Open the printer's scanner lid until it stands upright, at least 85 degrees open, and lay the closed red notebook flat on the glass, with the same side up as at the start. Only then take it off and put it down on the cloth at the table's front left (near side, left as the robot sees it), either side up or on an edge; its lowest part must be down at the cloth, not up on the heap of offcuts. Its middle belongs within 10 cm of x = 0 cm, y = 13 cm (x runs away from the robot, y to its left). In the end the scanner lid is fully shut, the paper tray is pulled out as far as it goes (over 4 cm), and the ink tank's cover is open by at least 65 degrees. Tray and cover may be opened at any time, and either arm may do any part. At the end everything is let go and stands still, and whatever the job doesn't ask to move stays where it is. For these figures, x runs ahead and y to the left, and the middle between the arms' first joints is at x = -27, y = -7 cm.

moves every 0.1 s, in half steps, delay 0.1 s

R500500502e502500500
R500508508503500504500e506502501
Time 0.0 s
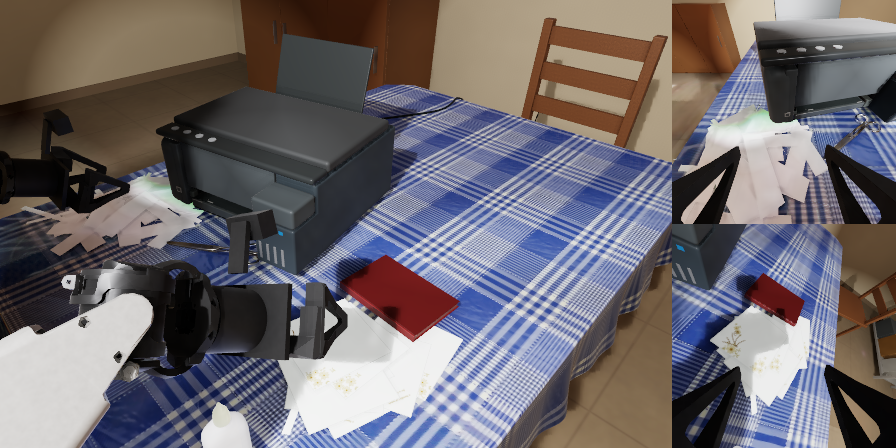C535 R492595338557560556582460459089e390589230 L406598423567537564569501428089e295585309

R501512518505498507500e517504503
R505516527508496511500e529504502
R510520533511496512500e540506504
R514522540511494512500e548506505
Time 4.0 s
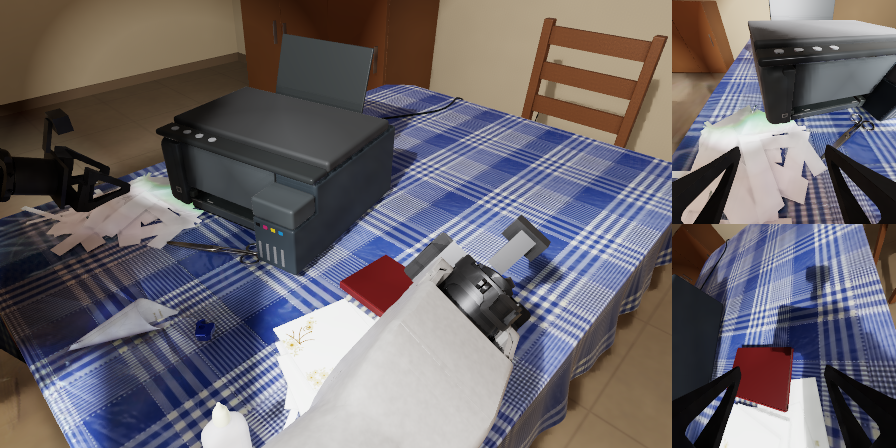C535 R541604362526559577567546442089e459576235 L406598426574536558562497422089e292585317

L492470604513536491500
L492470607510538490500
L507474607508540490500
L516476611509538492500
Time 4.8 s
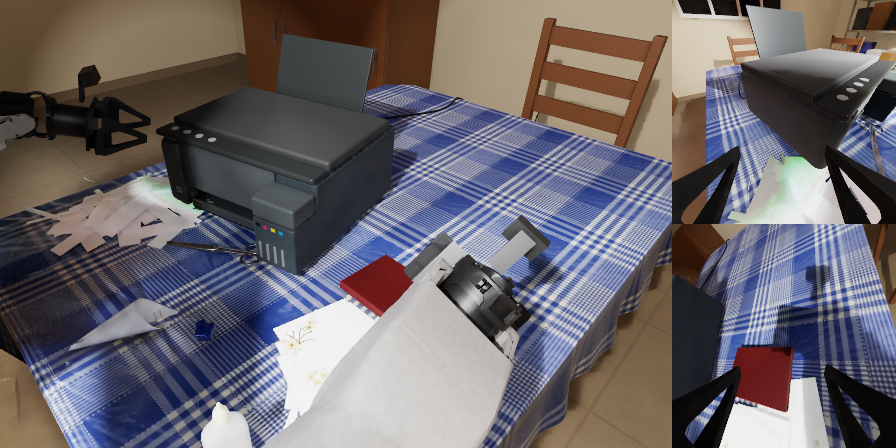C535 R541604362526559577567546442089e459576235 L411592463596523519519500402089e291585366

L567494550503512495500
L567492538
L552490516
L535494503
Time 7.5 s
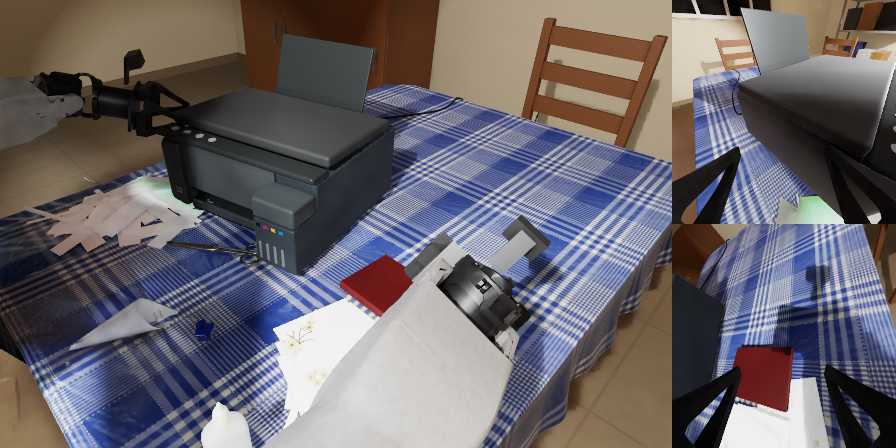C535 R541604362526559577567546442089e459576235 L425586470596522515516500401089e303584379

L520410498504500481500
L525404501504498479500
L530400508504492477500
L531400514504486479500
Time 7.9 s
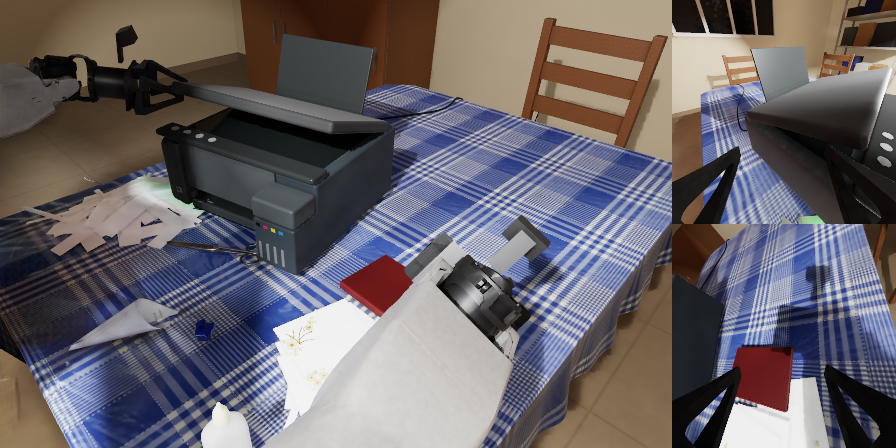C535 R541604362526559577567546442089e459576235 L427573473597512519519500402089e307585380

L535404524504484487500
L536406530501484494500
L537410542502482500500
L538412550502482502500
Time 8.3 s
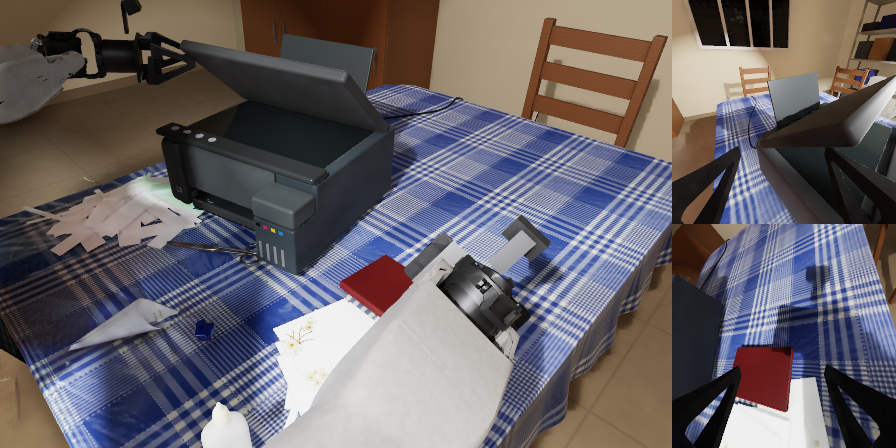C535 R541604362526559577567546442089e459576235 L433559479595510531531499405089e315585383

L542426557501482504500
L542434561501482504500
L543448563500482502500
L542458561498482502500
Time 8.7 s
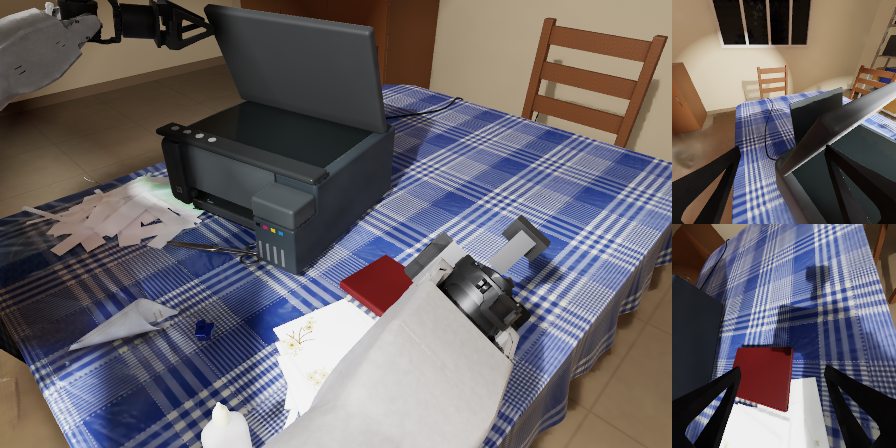C535 R541604362526559577567546442089e459576235 L440548490589514542543501410089e326583390

L534470550498486502500
L528476539500490500500
L514486522
L504494509
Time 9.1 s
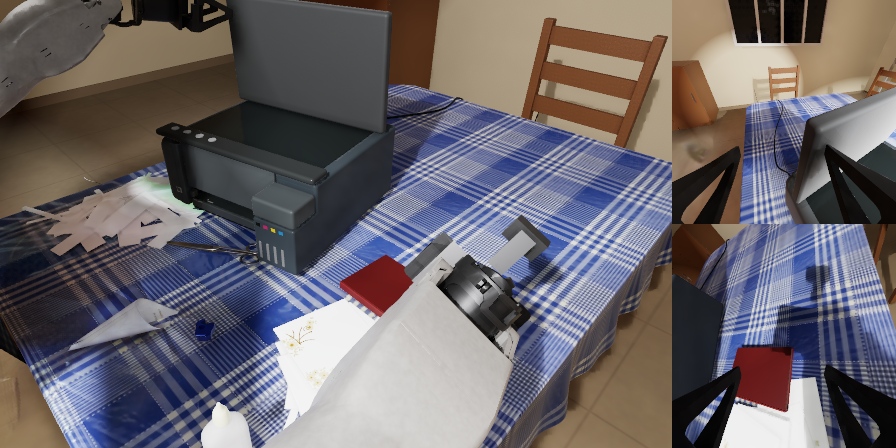C535 R541604362526559577567546442089e459576235 L445545497586516548549500413089e334580394

L500496502
hold
L493498483499500504500
L485498466496500509500
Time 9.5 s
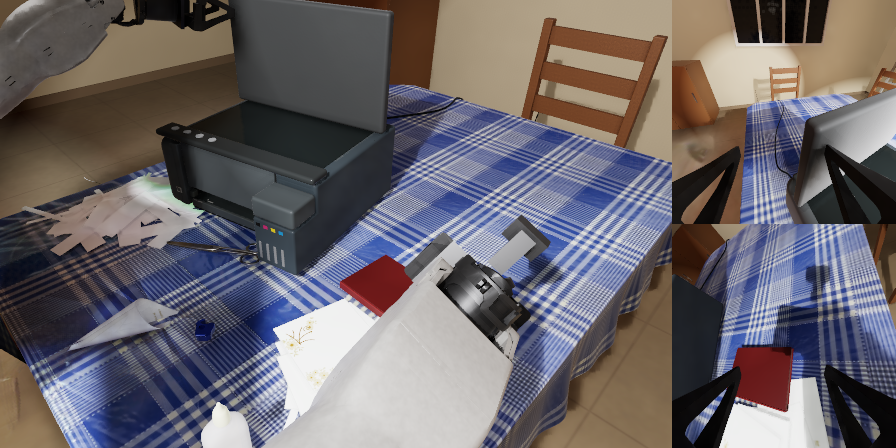C535 R541604362526559577567546442089e459576235 L445544497586516549549500413089e334581394

L475500425491502518500
Re521480484 L469510396487502525500
Re526476479 L481512394488506523500
R505498495 L498512409491508518500e464504493
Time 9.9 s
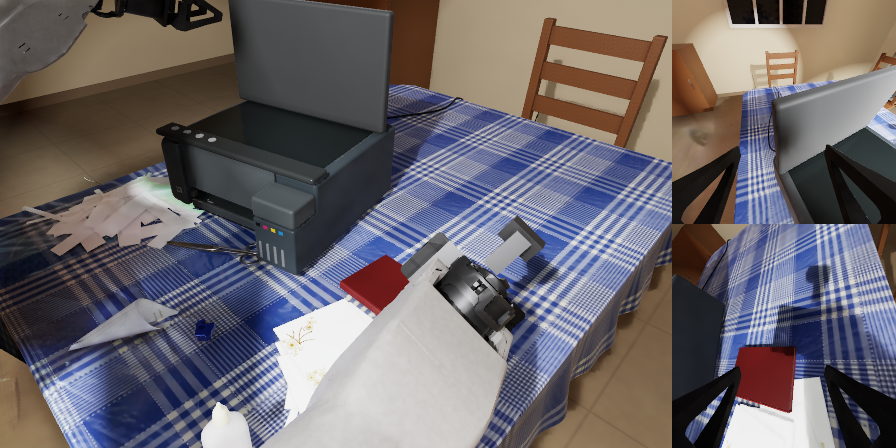C535 R537606363523559577567548443089e460575235 L441544480583531546548500412089e330583391

R517488493 L509516433494508513500e473498505
L509508451498508511500
R491510504e518482486 L516508456498508511500
R494508501e521480484 L525512448496508513500
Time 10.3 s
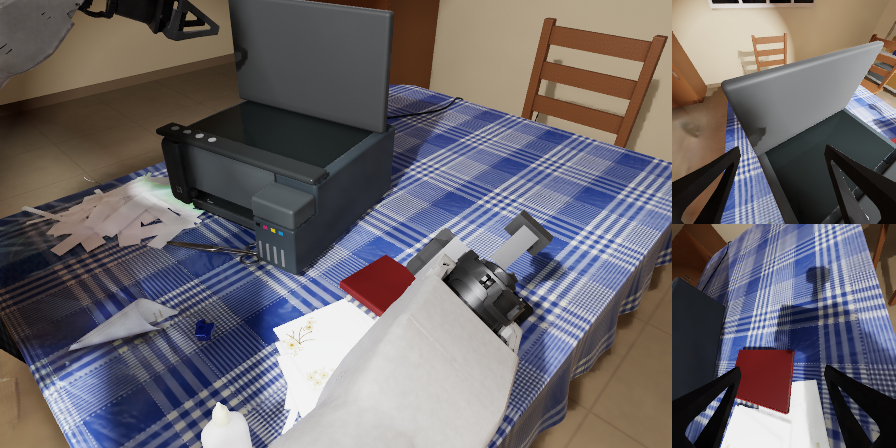C535 R540604363525558577567547443089e462573233 L444547469583539541544500410089e324581392

R505500495 L541518427495514515500e429434593
R513492495 L546514422496516519500e440418608
R500496502 L557516407496518521500e464414609
R492506502 L567516395496520521500e493418601
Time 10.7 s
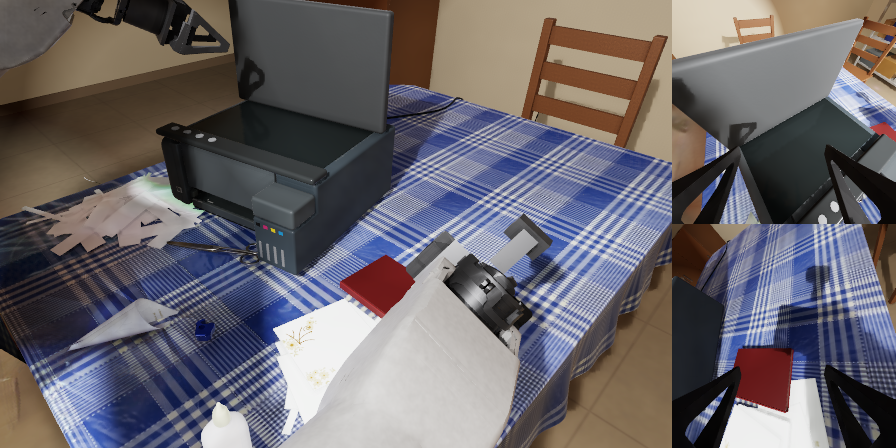C535 R541603362526558577567546442089e464571231 L453553454581549531536499407089e318573404

R494504501e516484489 L576514389495518517500e528436578
Re518482488 L582506396496512513500e556454556
R503500495 L593504390496508509500
R508492500 L597506383495508507500
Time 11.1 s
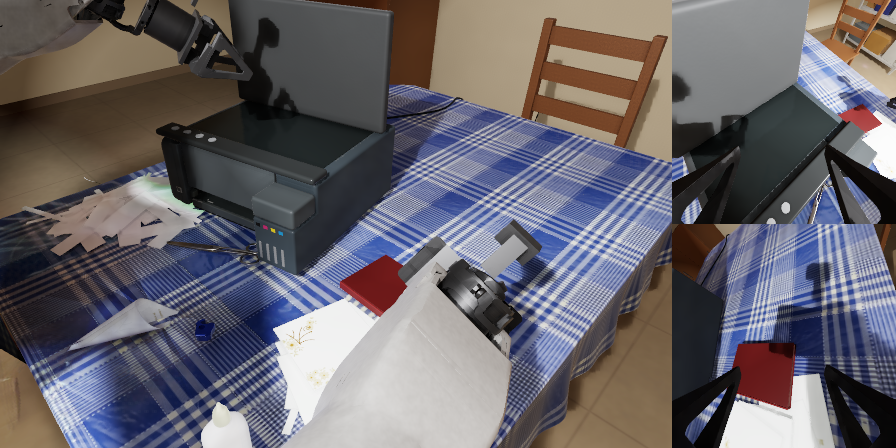C535 R540605362525559577567547442089e465570230 L467557434578559523528500404089e324565414

R498500502500500500460 L601504382494504501500e607512485
R494504501500500500460 L596508387494502501500
R496504501500500500460 L591508403496498499500
R500502500500500500460e513488491 L592510396494498499500
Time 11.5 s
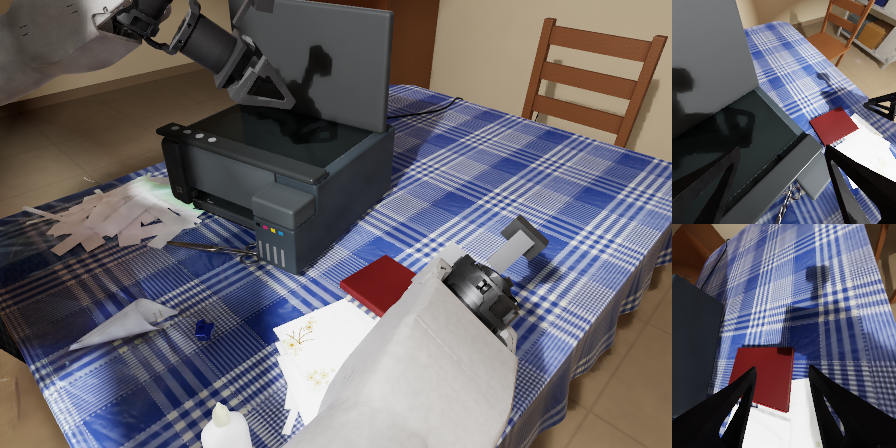C535 R540604362526559577567546442040e466569230 L484560413576561520528498404089e343567411

R500500500500500502460e513486491 L593514392493496497500e600510458
R502498498500500500475 L596516386493496497500e599500462
R506504499 L594522396493492497500
R496522503 L591522421493484495500
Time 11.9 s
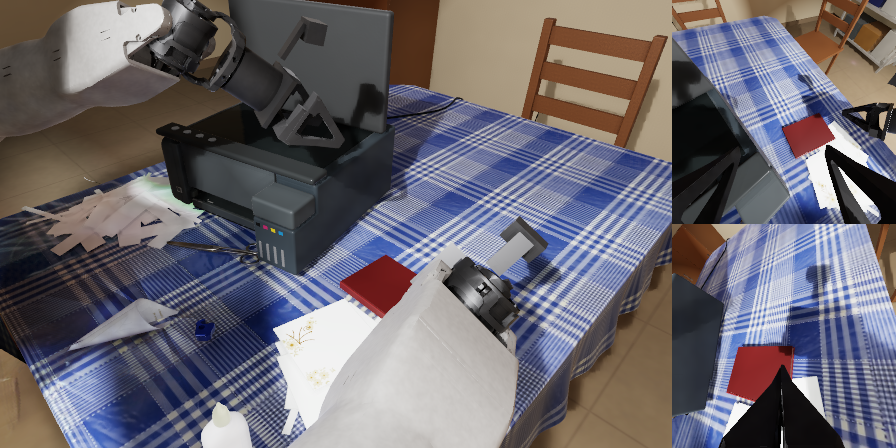C535 R541604362526558577567547442000e467568229 L501565393576562522532494405089e360571400

R491536504 L582560431489476496500
R493538505 L574586432485470495500
R493536505 L553612457483466495500
R489532508 L533622483481464498500
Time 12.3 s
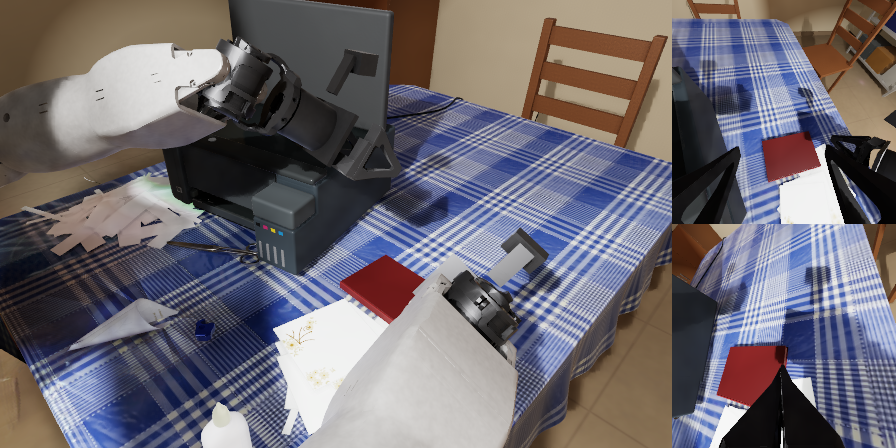C535 R541610361527559576567546441000e467569230 L516577384573560532550485415089e372575384

R491520508 L517608505485466497500e514534404
R495508505 L510598520487468498500e511530408
R495502505 L505574507489476498500
R495502505 L506554489492488500500
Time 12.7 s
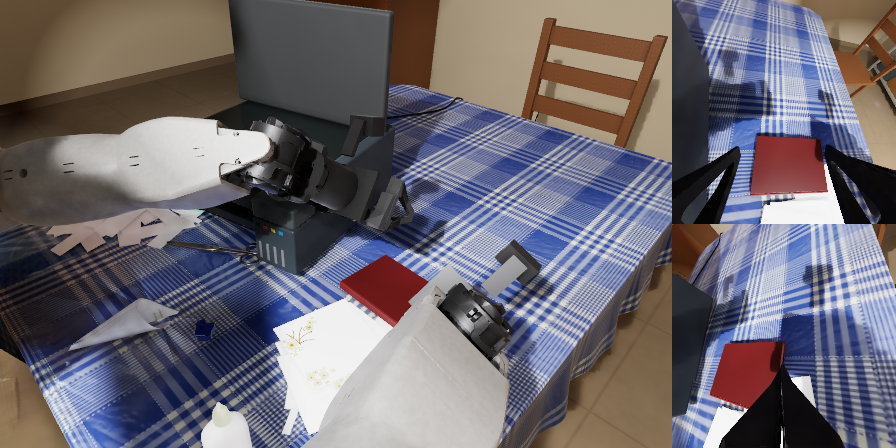C535 R540613362526559576567546441000e466569230 L517598389565562543568478430089e375580370

R495502505 L506518491496496499500
R495502505 L504502497e505502485
R496502503 Le502502487
hold
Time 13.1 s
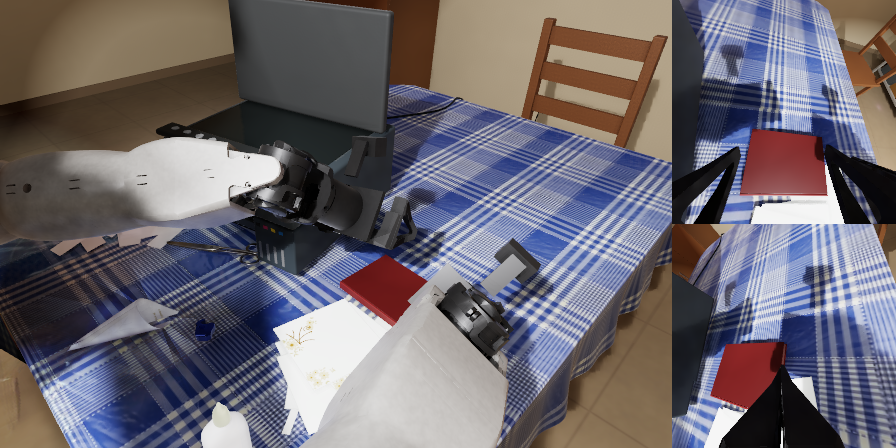C535 R540613362526559576567546442000e466569230 L518598388565562544569476432089e376581366

L501504494
L501504494
L501502496
hold
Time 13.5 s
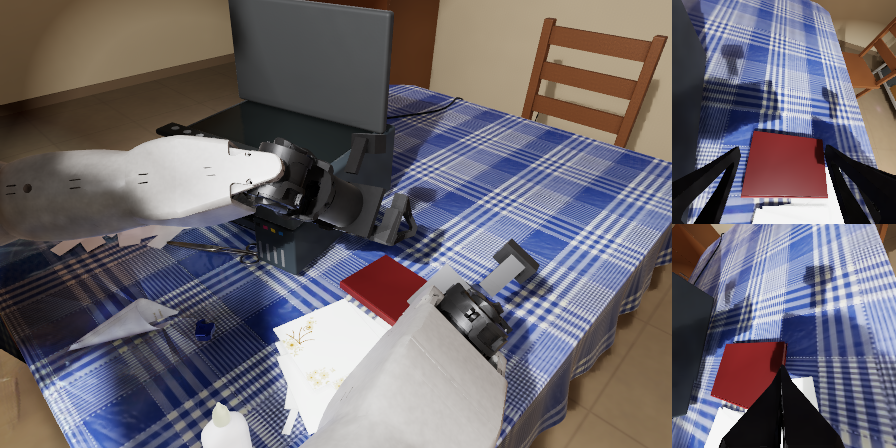C535 R540613362526559577567546442000e466569230 L518598388565562544569476432089e376581365

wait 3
L496520503
L495540505
R494516501 L489570508
R488532502500502500500 L486590511500502502500e480514483
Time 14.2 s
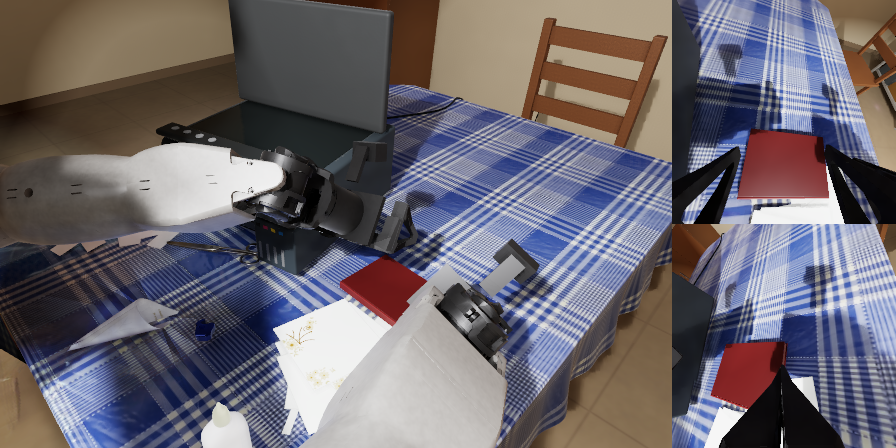C535 R540613362526558577567546442000e466570231 L519604386566562542568474431089e375582364

R488546502 L484586513e482514481
R487548507 L483576509
R490544502 L493548505
R496532501 L500528508
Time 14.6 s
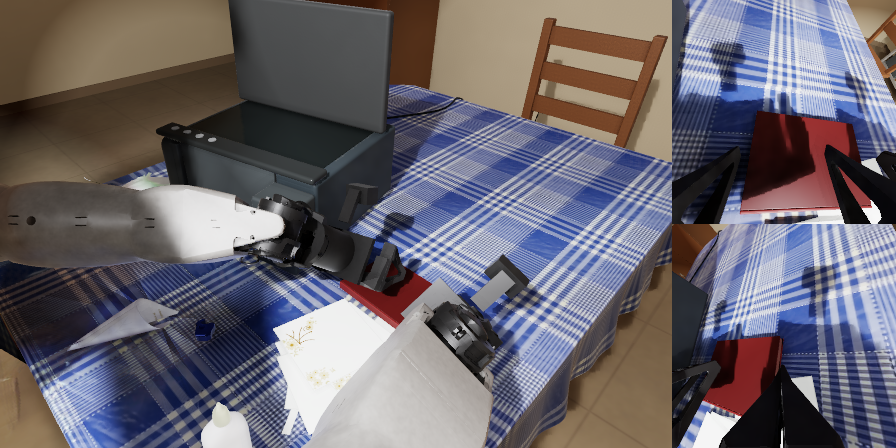C535 R538621363526559577566546441000e465571232 L516620388565564541568476430089e372584362

R500522500 L501518506
R502520500 L501518504
R493512507 L506512499
R485506515 L511510492
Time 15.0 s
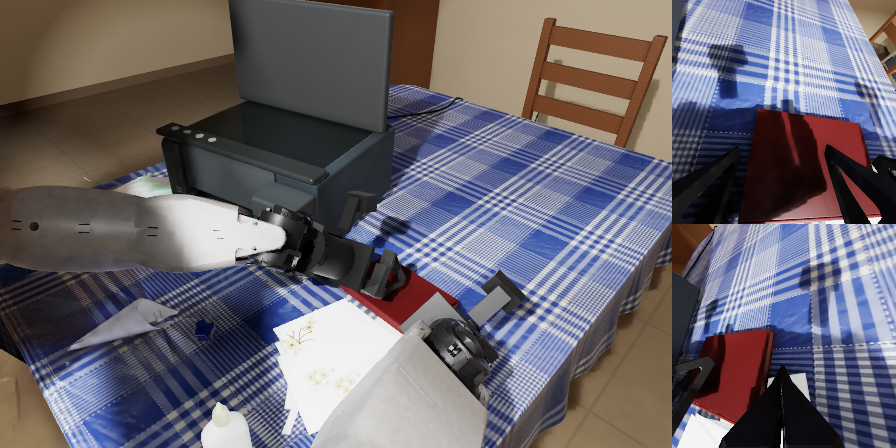C535 R539624363527558577566547442000e464572233 L517622388566562542567476430089e373584361

R478504521 L513506485
R474504523 L515506481
R474504521 L516504477
R474504521 L517504474
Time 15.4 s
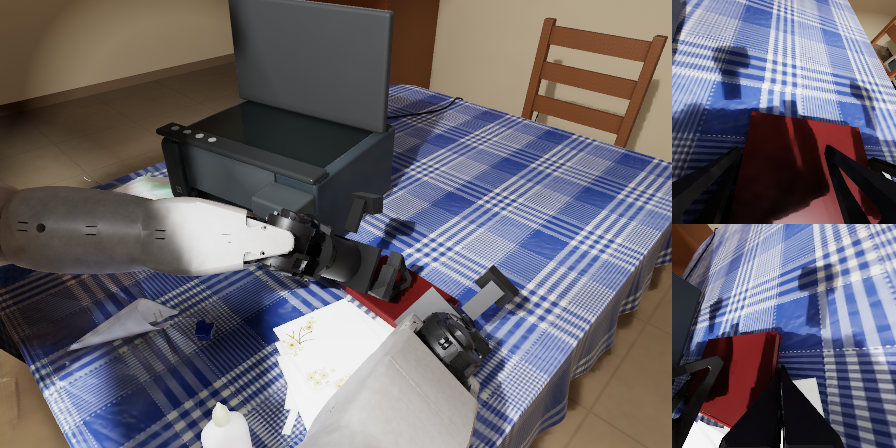C535 R537624366528558576566546441000e463573235 L519622387565562544569477431089e375583360

R480502514 L512502479
R480502512 L510502480
R480490510500500502500 L510490480497506496500
R482478510 L512476477497508496500
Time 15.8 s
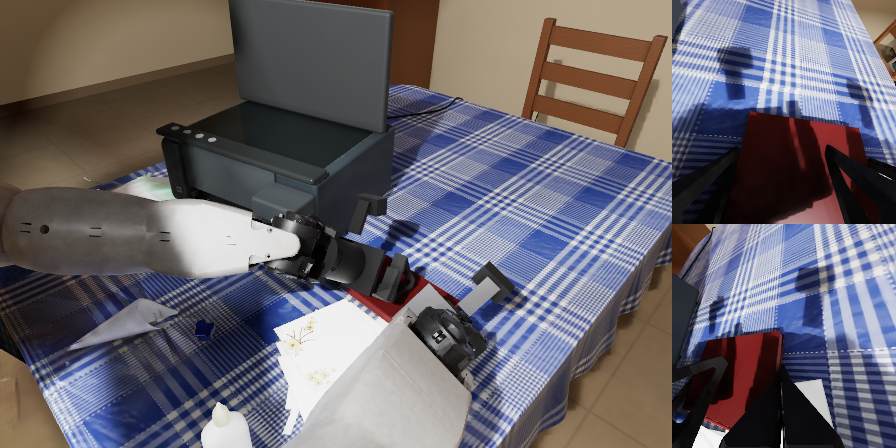C535 R538624366530559575565544439000e463574235 L519622387564562545570478432090e376582360

R481458508503502504500 L512458479495510497500
R481444508503502504500 L515440481497512496500
R480448510504500501500 L515442485497510494500
R480462512505498503500 L516452487499508494500
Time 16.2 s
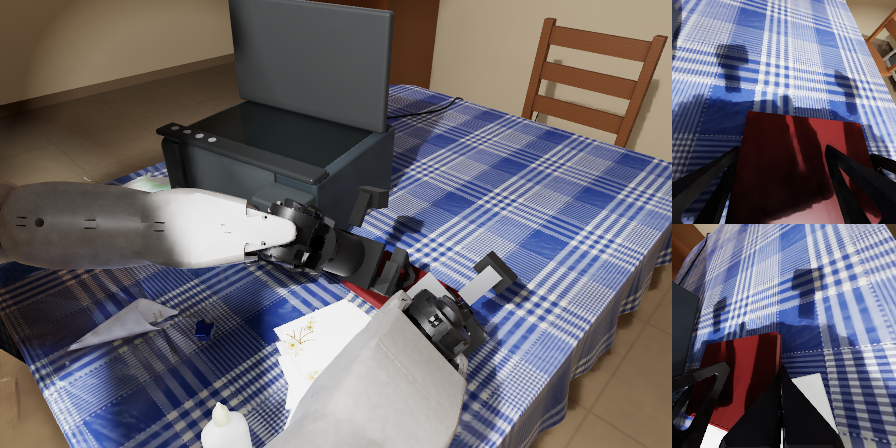C535 R538616365534560573563544435000e462574234 L520616386565563542567478429090e376582361

R478482510 L513472485497506496500
R478492512 L511484484497506496500
R478498510 L511488484497504496500
R478498510 L511488484497504494500
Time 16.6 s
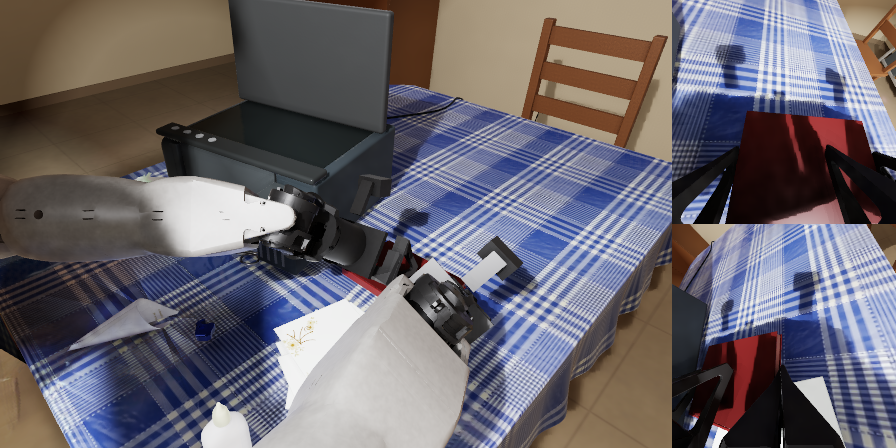C535 R538614365534559573562544435000e462573233 L520614386565563542566478428090e376582362

R480498510 L511488484497504494500
R480498512 L511488484497504496500
R482498512 L511490484497504496500
R482498510 L511490486497504496500
R483496509 L509490486497504496500
R483498509 L509490486497504496500
R484498511 L509490486
R484498511 L509492484
R485498509 L509490484
R483498509 L509490486
R485500509 L509492486
R485500509 L509492484
R486500511 L511492484
R485500509 L511492484
R485482509 L509474484
R483466509 L509456484
R486424511 L511418486497504496500
R485400509 L511390486497504494500
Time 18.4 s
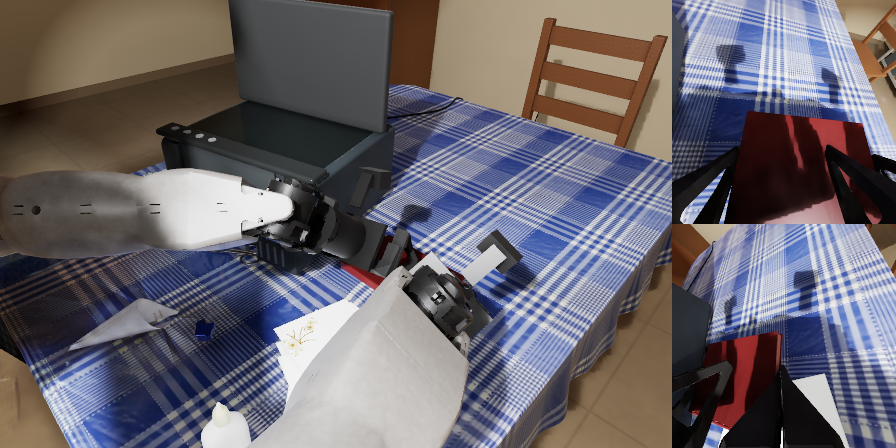C535 R537609365533560573561545435000e463572232 L519608386565564541566479428090e377582362

R487378509504500499500 L514366487499506494500
R489370508 L515360485499508494500e529490480
R484380513502502500500 L512372488497510496500e528490478
R481390516502504502500 L506386487497510496500
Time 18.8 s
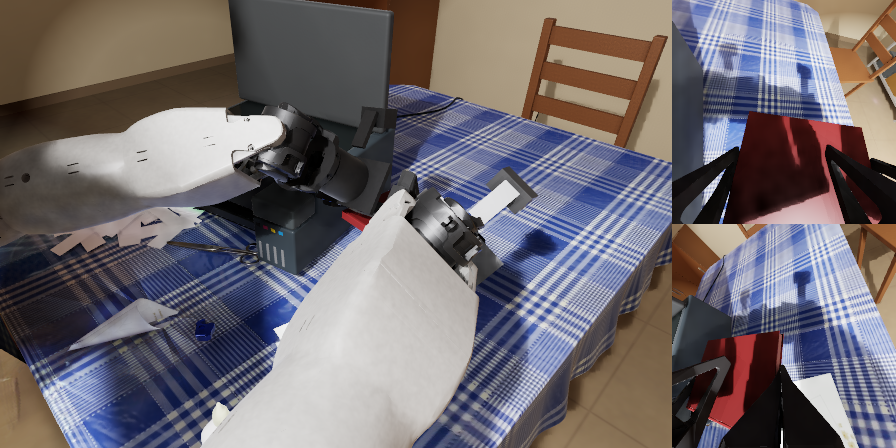C535 R536586364535560572560544433000e466570232 L520582388567562540564478426090e379580363

R469412539e527486521 L489418504497506496500
R453430562506496501500e531488533 L474440532
R436454590504488501500 L453468560496498499500
R431466605506486501500 L440488571496498501500
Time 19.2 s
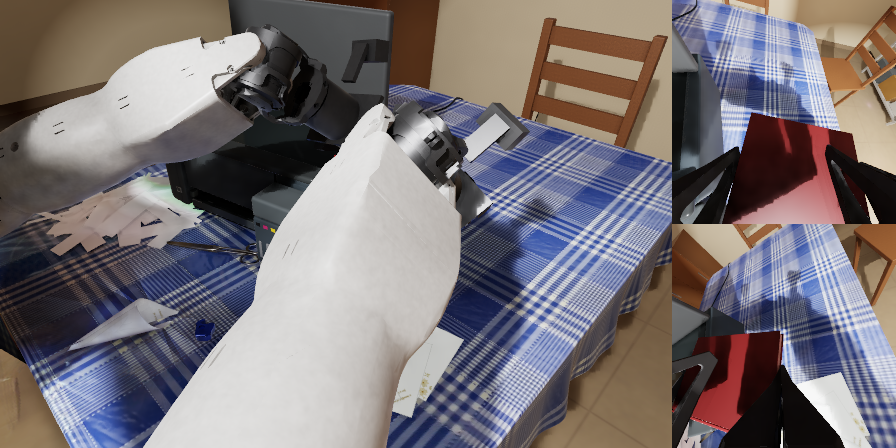C535 R531574372537561570559543432000e469570238 L515568395568561539564477426090e379580364

R420480622507484503500 L429506585498492500500
R420492624507484505500e509508588 L427518586498492500500
R424492621505486503500e513502587 L430522581496492503500
R427484618507486503500 L432518579496494501500
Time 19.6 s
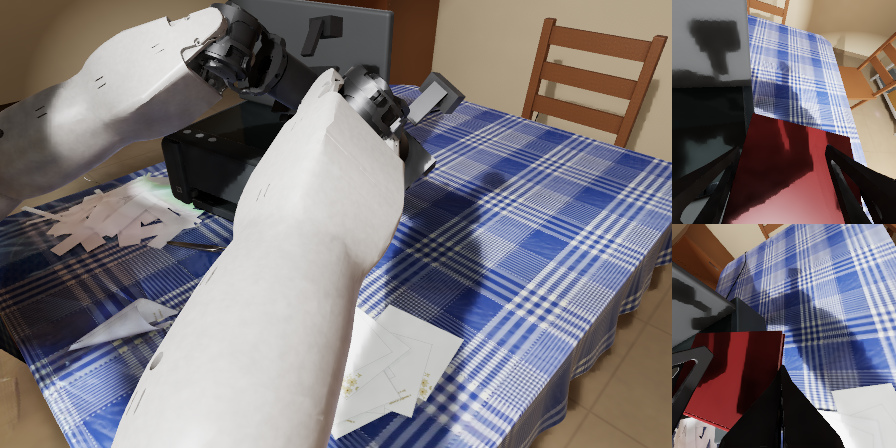C535 R517575393530562573565543437000e470572253 L500568415565562545570477432090e371582370

R428478620509486502500 L434512580496492501500
R424482623507486503500 L431516583496494501500
R422488623505486503500 L431518585496492501500
R422486621505486503500e497490598 L431516585498492500500e456510515
